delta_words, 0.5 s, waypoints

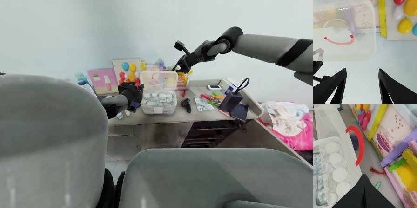R 94 233 488, -71 64 28, 37 0 93, 0. L -96 247 372, 27 8 96, -95 -12 28, 46. Base. Camera 452, -2 72 69, 100 2 0

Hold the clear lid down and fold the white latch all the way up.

R left 4 down 6 near 38 tipnear 1 ccw 3 tipright 3 L right 13 down 5 near 46 tipaway 2 open 11 B500500499
